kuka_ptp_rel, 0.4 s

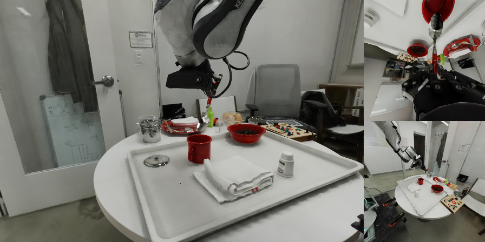R joints 46 27 -29 -109 -46 131 114, 663 80 241, 35 -63 -69, 88 47 1, 15. Camera 127 481 319, 85 -45 -26, -47 -88 -3

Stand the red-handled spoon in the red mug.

PTP_REL {A1 -0.12, A2 0.09, A3 0.20, A4 0.18, A5 -0.09, A6 -0.42, A7 0.03}
GRIP(0.4)
